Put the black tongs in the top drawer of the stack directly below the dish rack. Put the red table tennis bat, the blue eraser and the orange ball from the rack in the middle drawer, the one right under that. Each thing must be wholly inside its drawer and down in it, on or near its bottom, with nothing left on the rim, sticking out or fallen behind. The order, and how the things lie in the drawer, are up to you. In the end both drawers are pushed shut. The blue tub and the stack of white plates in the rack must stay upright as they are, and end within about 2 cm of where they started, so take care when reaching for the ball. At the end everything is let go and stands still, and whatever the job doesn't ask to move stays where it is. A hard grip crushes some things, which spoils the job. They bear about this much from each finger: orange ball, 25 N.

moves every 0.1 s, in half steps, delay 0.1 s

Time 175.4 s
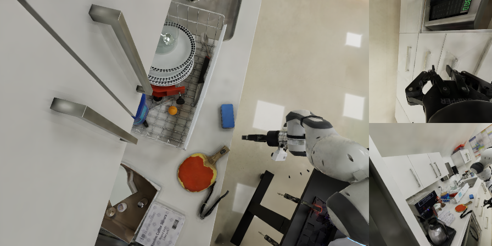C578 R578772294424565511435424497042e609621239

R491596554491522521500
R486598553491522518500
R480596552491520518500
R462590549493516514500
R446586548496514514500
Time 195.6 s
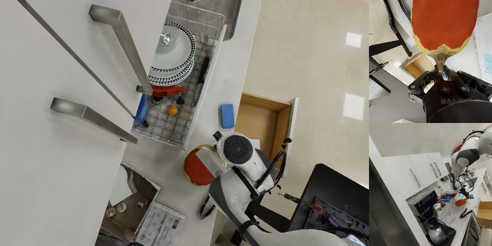C578 R546716277511599510435499576025e592588185

R592490547497474501490
R586490548499472502490
R582488547501472503490
R578488545499472504490
R577488544499472504490
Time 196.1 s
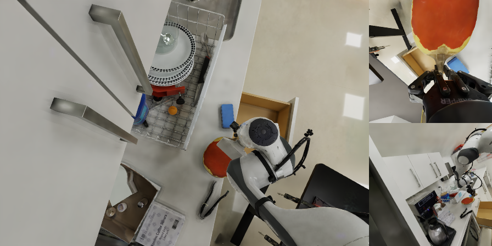C578 R563718288511599511426501568025e595586192

R575488546499472504490
R574488547499472504490
R573488546499472504490
R573490546499472504490
R573494546499472504490
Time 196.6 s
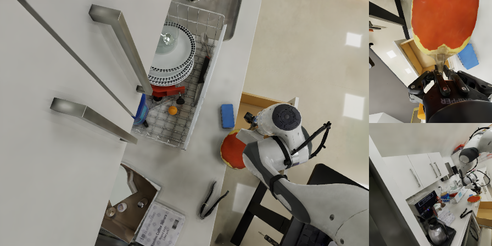C578 R578720299510599512418502558025e599585201

R571496545498474506490
R570504542498474506490
R566512542500476507490
R562518544501476506490
R557530541501478506490
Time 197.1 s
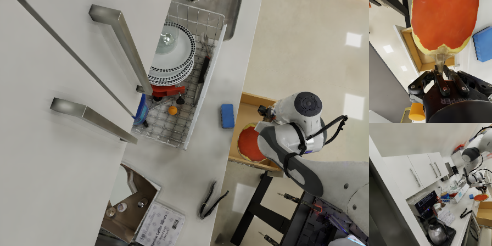C578 R593723308508599511412502547025e604587210

R555544539502478504490
R554554541503480502490
R549564538504482501490
R543572536504484501490
R537576532504486501490
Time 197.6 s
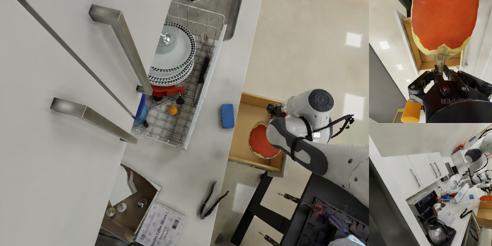C578 R605734313505599511408501539025e608591220

R530582527503488499490
R526584522503490499490
R523584520504490501490e514560555
R519586518504492501490e515562553
R518588517504492501490
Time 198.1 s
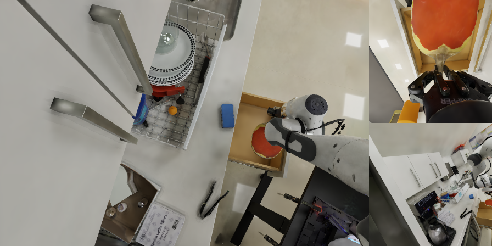C578 R611749314505599511407501536025e609600229

R518586517504494501490
R518588517504494501490
R516588516504494501490
R518588517504492501490
R515590517504492501490
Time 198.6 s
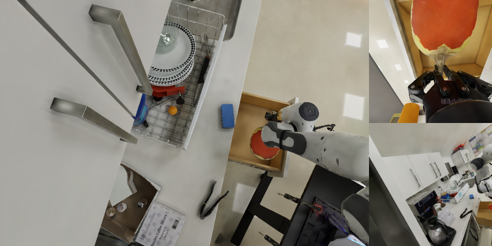C578 R615767313505599510407501536025e612613238

R514590519504494501490
R514590519506494499490
R510592521507494500490
R508594520507492500490
R506594521506492499490
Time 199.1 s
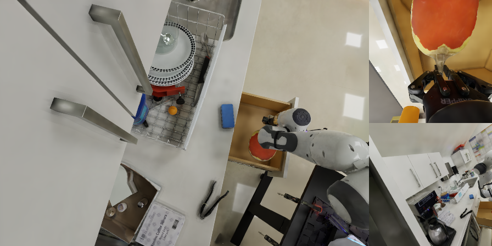C578 R618787312505599510407501536025e615629244

R504594522506492499490
R503594524506492499490
R501594524507494500490
R499596526507494500490
R499590526507494500490
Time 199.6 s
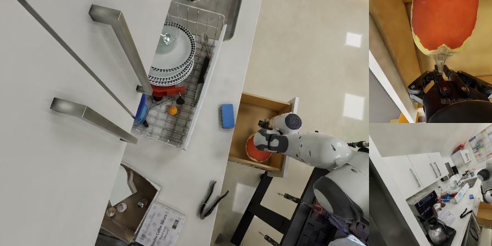C578 R619805311505599510406501535025e616646245

R498580528507496500490
R497568527507496500490
R497546527506496499490
R498534525504496501490
R499526523503496499490
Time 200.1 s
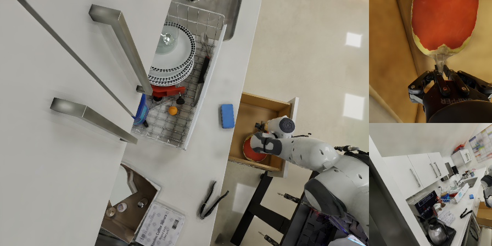C578 R619819312504599511406500535025e618661244

R502522523
R501520520
R502518518502494497490
R503518517502494497490
R503518514501494496490
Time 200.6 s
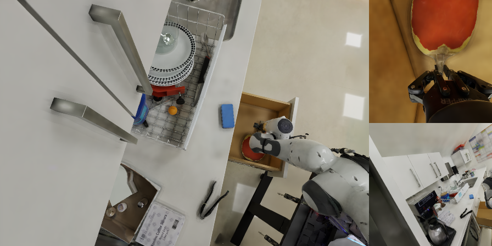C578 R619824313503599512407498535025e620667242

R503516514501494496490
R503510514501494496490e509516497
R503502514501494496490e507508500
R503498514501494496490
R504498515502494497490
